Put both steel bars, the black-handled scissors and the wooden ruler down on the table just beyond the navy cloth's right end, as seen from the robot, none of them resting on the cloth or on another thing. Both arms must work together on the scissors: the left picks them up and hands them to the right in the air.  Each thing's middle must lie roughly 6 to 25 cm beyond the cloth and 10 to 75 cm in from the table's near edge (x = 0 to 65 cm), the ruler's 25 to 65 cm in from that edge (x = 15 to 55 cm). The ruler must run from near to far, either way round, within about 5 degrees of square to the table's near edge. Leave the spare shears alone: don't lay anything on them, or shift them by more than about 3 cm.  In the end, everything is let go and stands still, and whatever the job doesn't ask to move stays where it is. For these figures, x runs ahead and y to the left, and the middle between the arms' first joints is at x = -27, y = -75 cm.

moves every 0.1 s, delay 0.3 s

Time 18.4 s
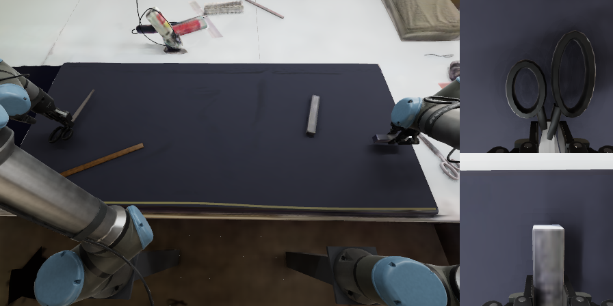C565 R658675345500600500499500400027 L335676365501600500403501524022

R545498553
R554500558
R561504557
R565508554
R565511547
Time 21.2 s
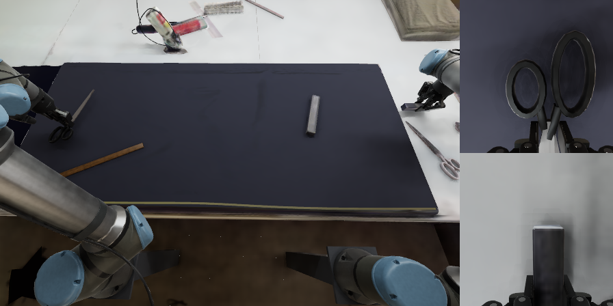C565 R710686390500600500499500400027 L335676365501600500403501524022

R500506499
R499504499
R499502499500501500531
R499500500500501500531
R499500500500500500531
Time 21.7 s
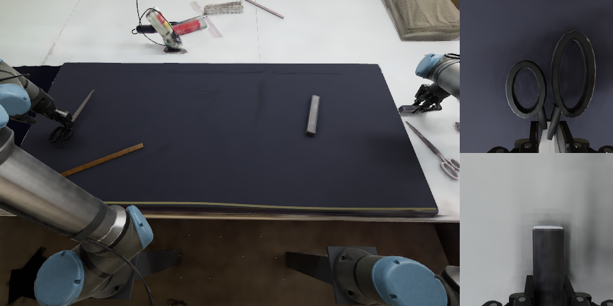C565 R710689390500600500499500400027 L335676365501600500403501524022

R499500499500500500522
R499494499500500500510
R500488500
R500483500
R500482501
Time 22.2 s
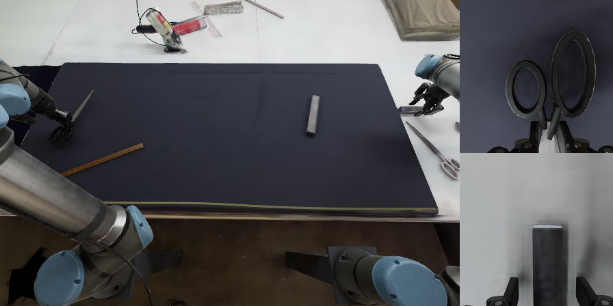C565 R710689390500600500499500400058 L335676365501600500403501524022

R500482501
R500482501
R500483501
R500489501
R500495501
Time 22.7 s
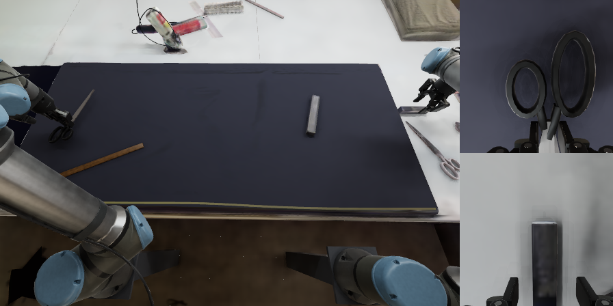C565 R710682390500600500499500400058 L335676365501600500403501524022

R500498501
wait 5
R490499503500497500500
R462497511500489500500
R421494519500477500500
R383491522500466500500
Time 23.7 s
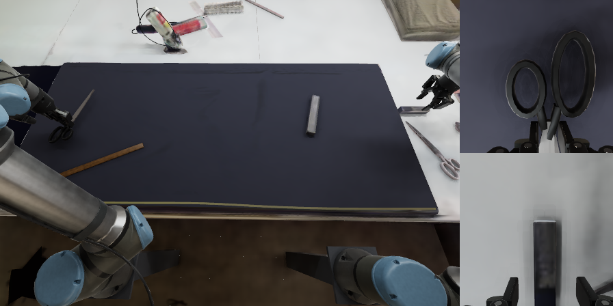C565 R710679390500600500499500400058 L335676365501600500403501524022

R356490517500458500500
R342490504500453500500
R397495498499469500500
R399495487500469500500
R389497476500464500500
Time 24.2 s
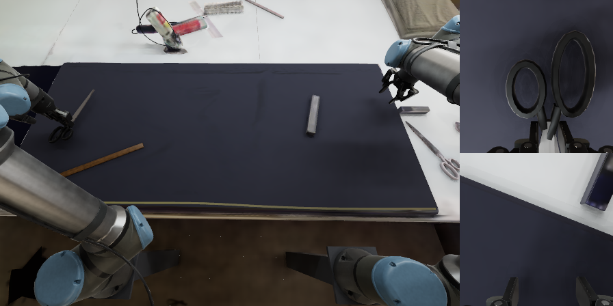C565 R664675397500600500543500410058 L335676365501600500403501524022

R360496461500453500500
R387498457500460500500
R417499461500469500500
R450500473500481500500
R479501488500491500500
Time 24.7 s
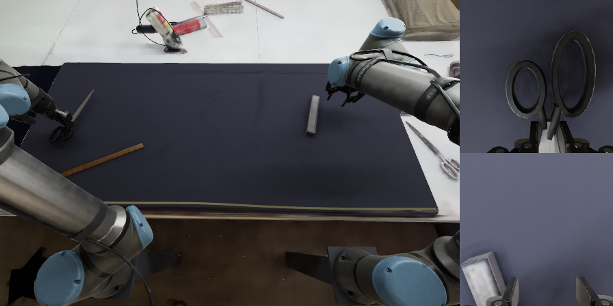C565 R609673388500600500587500451058 L335676365501600500403501524022

R496502496
hold
hold
hold
hold
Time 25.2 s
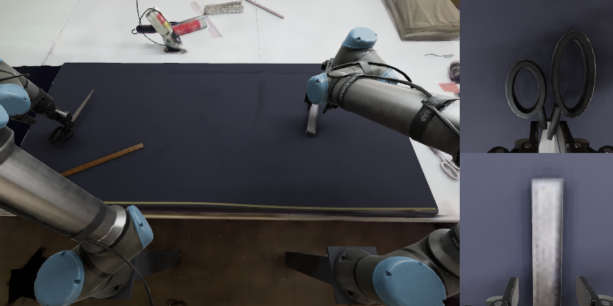C565 R591672379500600500596500473058 L335676365501600500403501524022

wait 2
R500506501
R501512502
R501517502
R502517502
R501516502
R501515502
R501514501
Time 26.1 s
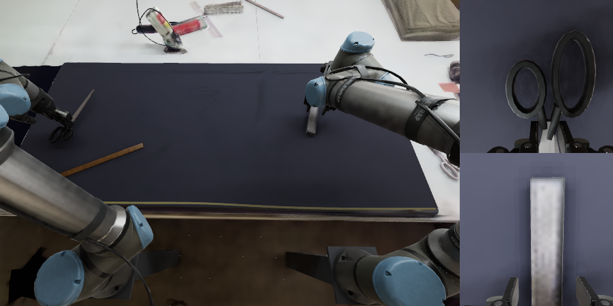C565 R592676379500600500596500473058 L335676365501600500403501524022

R501509501
R501507500
R500506500
R500505500
R500504500
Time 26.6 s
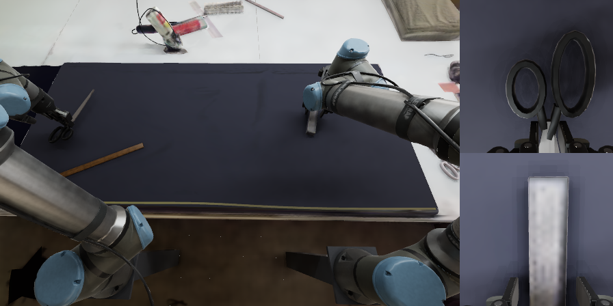C565 R592681380500600500596500473058 L335676365501600500403501524022

R500502500499501500460
R500502500499501500460
R500500500500501500460
R500499500500500500460
R500498500500500500466
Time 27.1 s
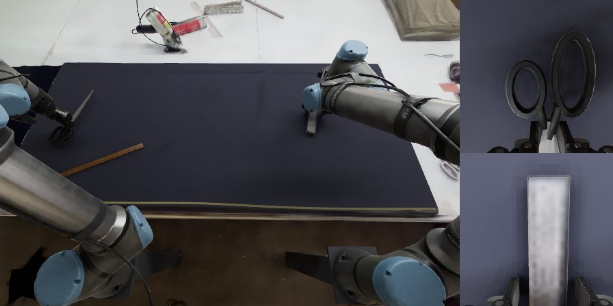C565 R592683380500600500596500473049 L335676365501600500403501524022

R500497500500500499466
R500492500500500500466
R500486501
R499481501
R499479503
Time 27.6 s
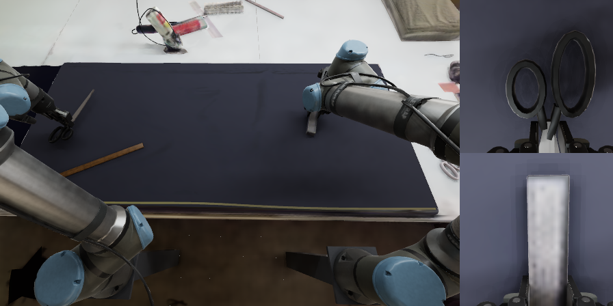C565 R592683380500600500596500472035 L335676365501600500403501524022

R499482502
R499488502
R499494502
R499496502
R499496502
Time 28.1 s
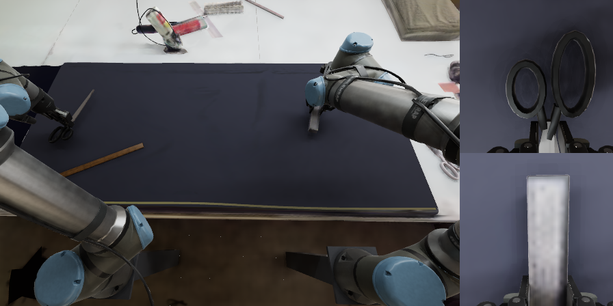C565 R592677380500600499596500473035 L335676365501600500403501524022

R499496502
R499496502
R499497501
hold
hold
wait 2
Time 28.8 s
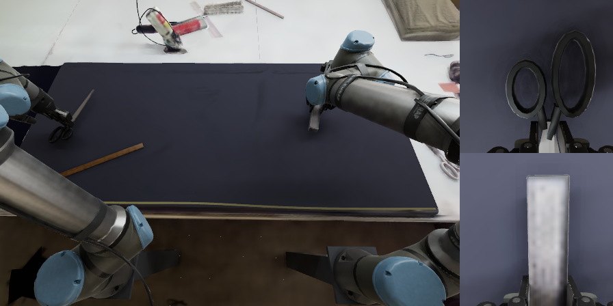C565 R592675380500600500596500472035 L335676365501600500403501524022

R506500501
R524501502
R550501503
R578502502
R600503497
R620505489
R632505477
R641505463
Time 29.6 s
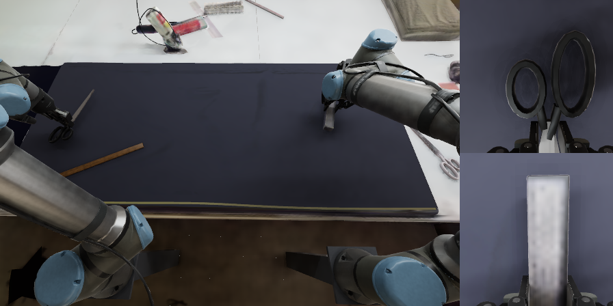C565 R612675381500600500596500472035 L335676365501600500403501524022

R644505447
R642505433
R589504453
R582504446
R586504433
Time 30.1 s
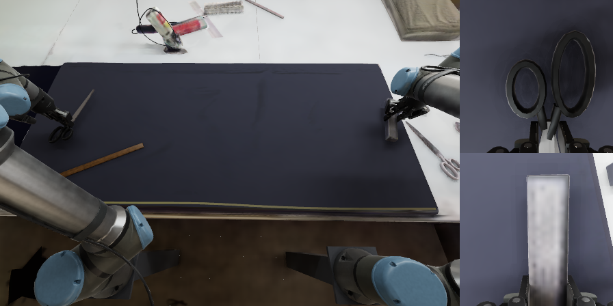C565 R674677365500600500596500472035 L335676365501600500403501524022

R613505403
R592505405
R575504410
R558504422
R541503440
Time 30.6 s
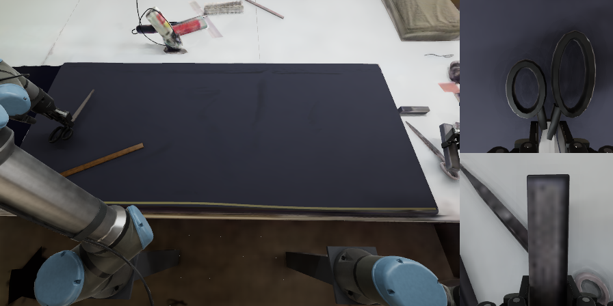C565 R718678333500600500596500472035 L335676365501600500403501524022

R524503462
R510502484
R503501497
R500502500
hold
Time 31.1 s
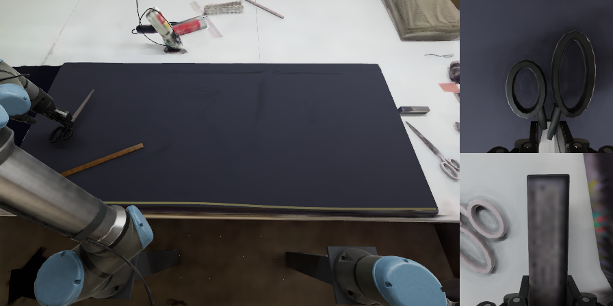C565 R740679304500600500596500472035 L335676365501600500403501524022

R500502500
R500502500
hold
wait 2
R500506500
R500512500
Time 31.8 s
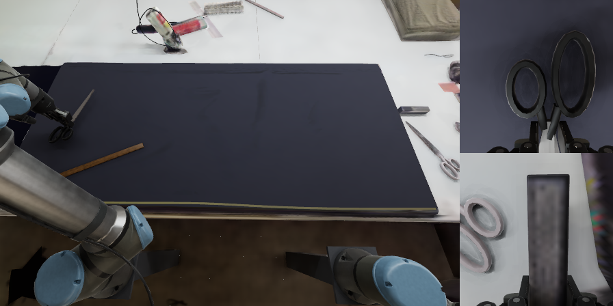C565 R740679304499600500596500472035 L335676365501600500403501524022

R500517499
R499517499
R499517499
R500516499
R500511499
R500507499
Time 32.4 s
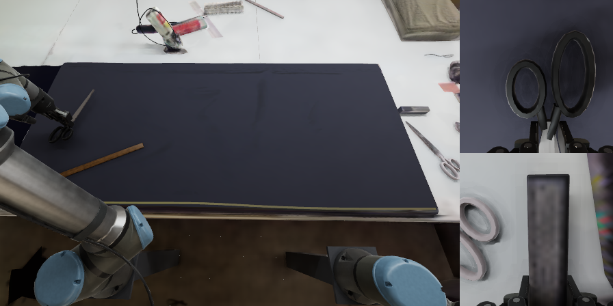C565 R740684304500600500596500472035 L335676365501600500403501524022

R499506499
R499505499
R499504499
R500501500500500500524
R500501500500500500524
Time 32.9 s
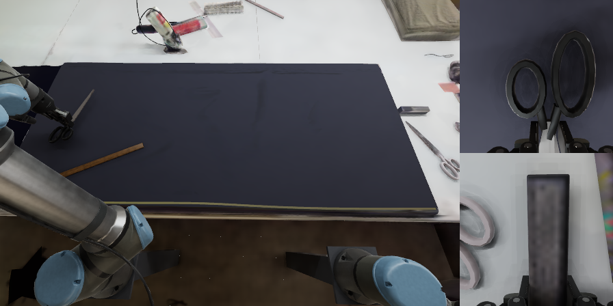C565 R740689304500600500596500472035 L335676365501600500403501524022

R500500500500500500524
R500500499500500500516
R500494499
R500488499
R499483499
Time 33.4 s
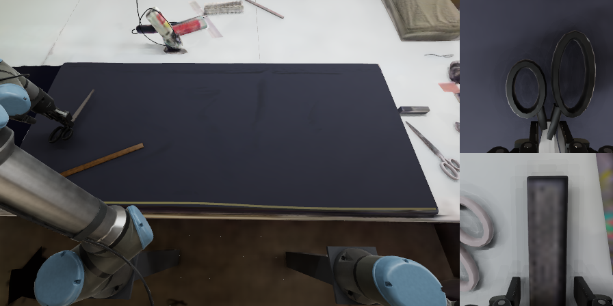C565 R740689304500600500596500472057 L335676365501600500403501524022

R500483500
R500483500
R501483500
R500484500
R500490500
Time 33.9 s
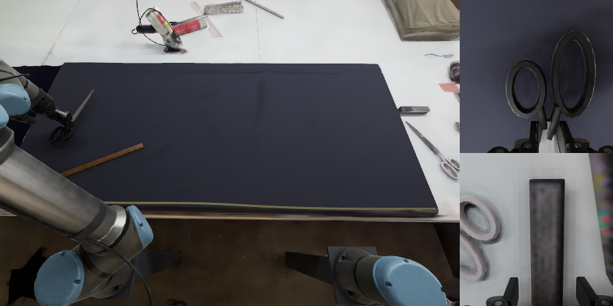C565 R740684304500600500596500473059 L335676365501600500403501524022

R500496500
hold
hold
hold
hold
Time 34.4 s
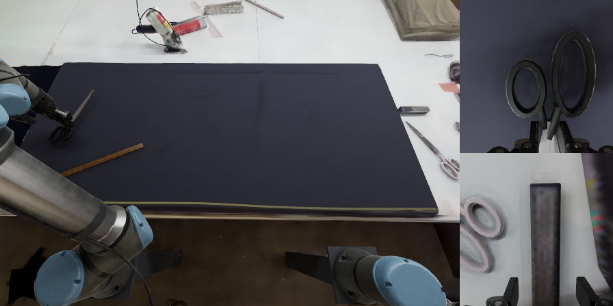C565 R740679304500600500596500473059 L335676365501600500403501524022

L506499503500502500490
L524498513500507500490
L551495526500514500490
L579492537500521500490
L604489541500527500490
L626487540500532500490
L644486532500535500490
L656486519500537500490
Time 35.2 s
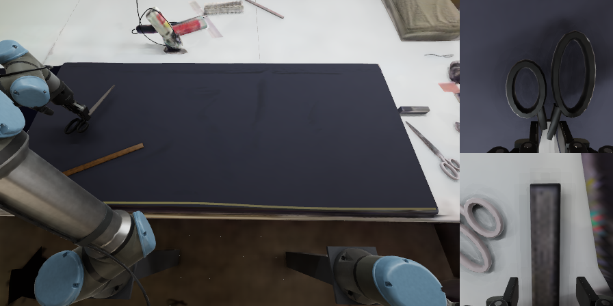C565 R740679304500600500596500473059 L356674374501600500409501542022

L601491507500524500490
L603490497501525500490
L618488487501528500490
L605490487500525500490
L594490479500522500490
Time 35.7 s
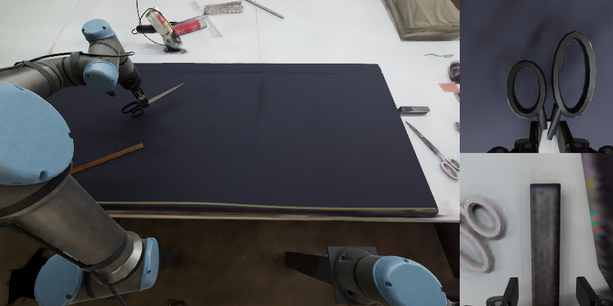C565 R740679304500600500596500473059 L415669385501600499440501580022

L599490469500524500490
L626488454500531500490
L600489455500526500490
L574491462500520500490
L544495475500512500490
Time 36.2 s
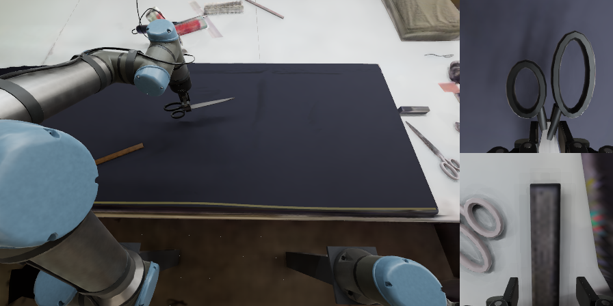C565 R740679304500600500596500473059 L465664374501600499478501598022

L519497489500505500490
L504499498
hold
hold
hold
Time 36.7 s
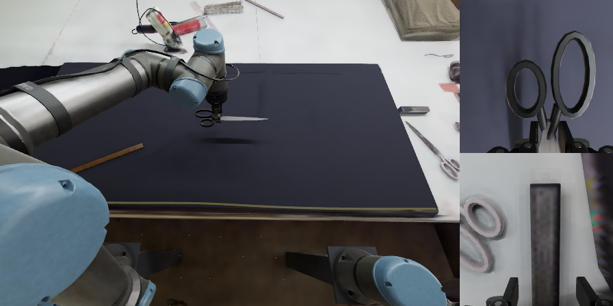C565 R740679304500600500596500473059 L491662361500600499502501600022

hold
R497500506500498500500
R488499523502495500500
R474498548505490500500
R457496574508485500500
R438495593509480501500
R418493607511476502500
R395491615513473503500
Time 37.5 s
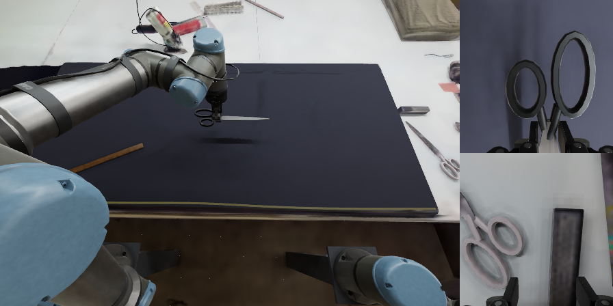C565 R734678315500600504598501480059 L491661362500600499502501600022

R427494573509482502500
R412492572509480503500
R384489578511475504500
R396490568509478504500
R386489556509477505500
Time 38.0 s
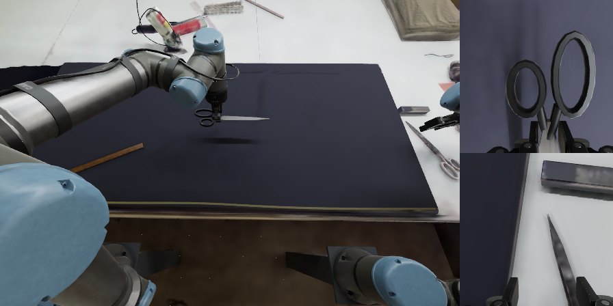C565 R698675358493598519599504515059 L491661362500600499502501600022

R359485553511472506500
R375487545510476505500
R372485529509476506500
R350482517509472509500
R367485513508475507500
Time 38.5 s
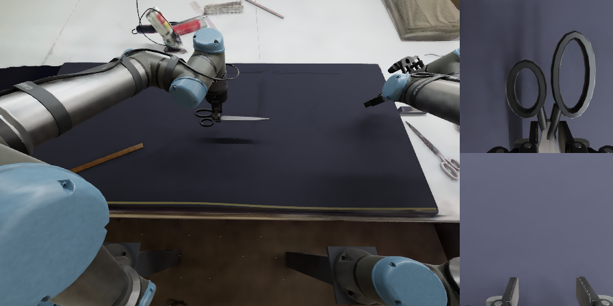C565 R642669388475593529584506553059 L491661362500600499502501600022

R374485497507476508500
R360481483508474509500
R377483482507477508500
R391484471506479507500
R387483460505476508500
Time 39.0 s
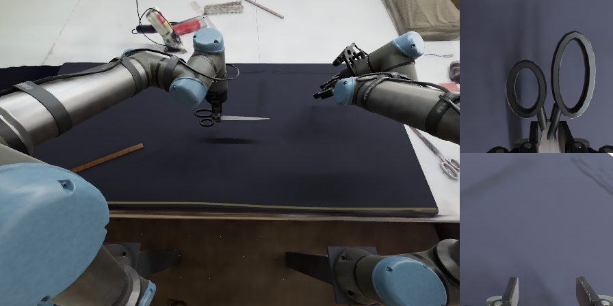C565 R584662394454585526558506581059 L491661362500600499502501600022

R401485464504479507500
R419487461504482507500
R422486456504483507500
R406484443504479508500
R435487455502485506500
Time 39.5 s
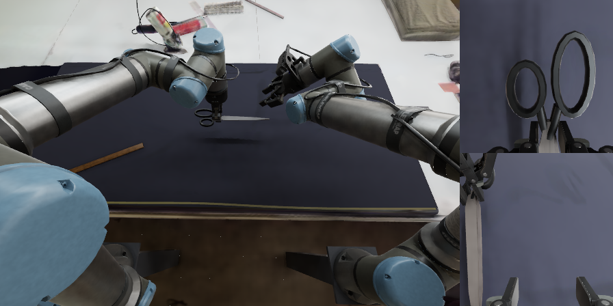C565 R532655380437576514525503597059 L491661362500600499502501600022

R462493471501491503500
R484497487501496502500
R496500496
hold
hold
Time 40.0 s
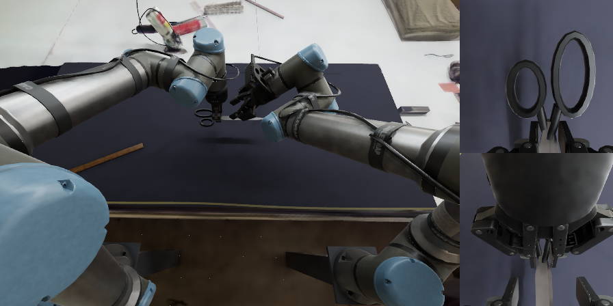C565 R502649362428570501502500600059 L491661362500600499502501600022

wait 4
R496512501
R487535502
R483544502
R489530500
R497509500
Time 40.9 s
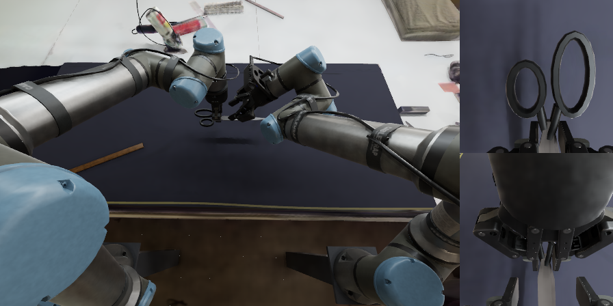C565 R501652362428569502502499600059 L491661362500600499502501600022

hold
hold
hold
R500500500500501499460
R500501500500501499460
R499500500500500500460
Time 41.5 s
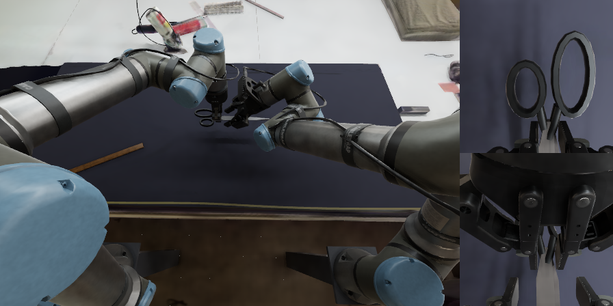C565 R498661362428569501501500600059 L491661362500600499502501600022

R500500500500500500460
R500500500500500500475
R500500500500500500478
R500500500500500500478
R500500500500500500478
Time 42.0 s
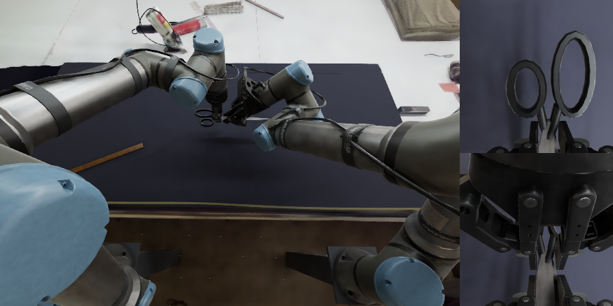C565 R497661362428570502502500600022 L491661362501600499502501600022

L500500500500500500530
L500500500500500500530
L500500500500500500530
L500500500500500500521
L500494500500500500509
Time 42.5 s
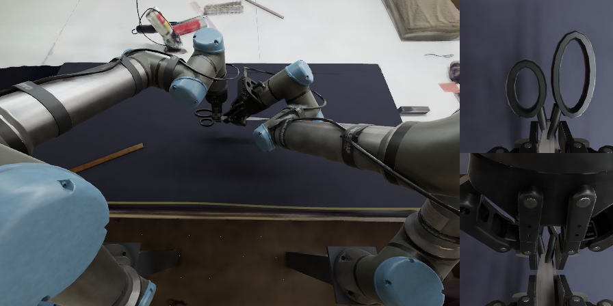C565 R497661362428570502502500600022 L491661362501600499502501600027

L500488500
L500483499
L500482499
L500482499
L500488500
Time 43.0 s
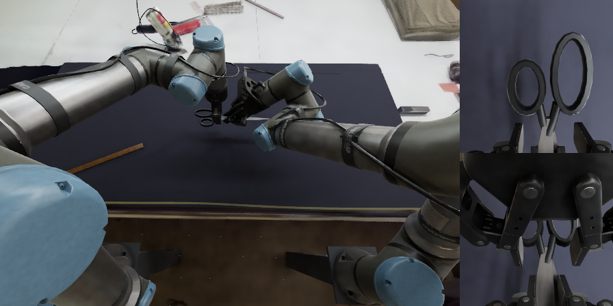C565 R497661362428570502502500600022 L491659362500600499502501600052

L500494500
hold
hold
R505500509500502500490
R519501533500508500490
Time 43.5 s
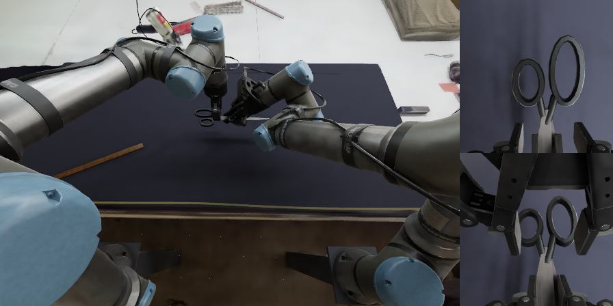C565 R497661362428570502502500600022 L491654362500600499502501600052

R543503567500516499490
R572505600500524499490
R603507621500531499490
R575505583500521500490
R597507586500524499490
R634508597500531499490
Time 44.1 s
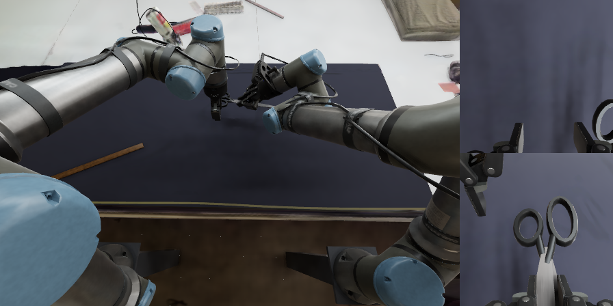C565 R516663388431570517524500597022 L491654362500600499502501600052

R621507585500528499490
R637509571500528500490
R672511567500532500490
R654509558500529500490
R655510538500528500490
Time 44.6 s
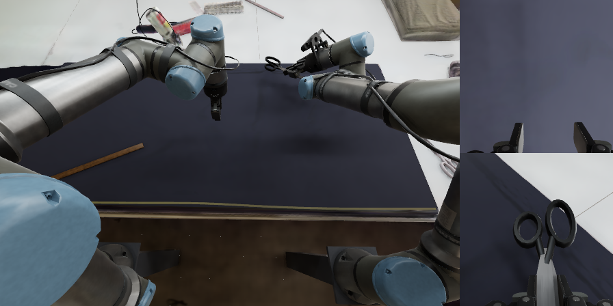C565 R566666429445571544562499578022 L491654362500600499502501600052

R678511524500531501490
R660510520501528500490
R645510501501525501490
R647509489501525500490
R631507489501522500490
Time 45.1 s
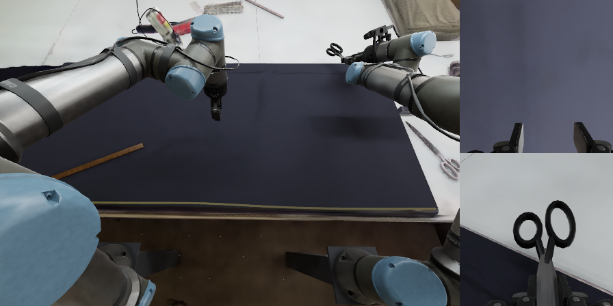C565 R645671450473571565592499539022 L491654362500600499502501600052

R602507482500516500490
R586505482501514501490
R587506480501514500490
R536503491501506500490
R508500498
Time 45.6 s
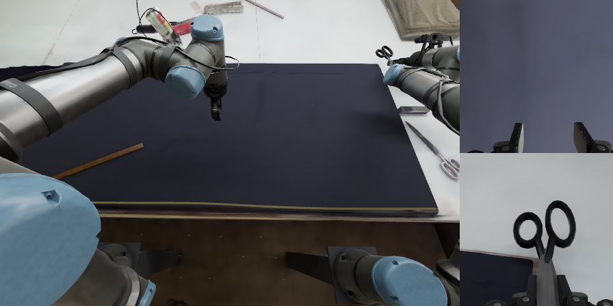C565 R700674446495570571600500508022 L491654362500600499502501600052

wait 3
L495501502
L480502507500499500500
L457504513500497500500
L434505518500496500500
L414507520501495500500
